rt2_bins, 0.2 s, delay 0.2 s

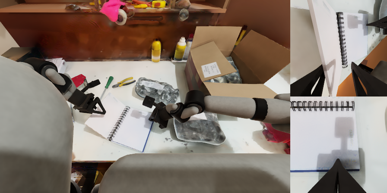R 383 35 29, 22 58 -79, 94 -34 1, 0. L 377 260 98, -1 -58 -82, -38 -75 54, 50. Base. Camera 63 60 517, 70 0 -72, 0 -100 0

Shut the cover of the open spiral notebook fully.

0 128 128 128 128 128 128 255 122 109 142 127 128 127 115 128 128 128
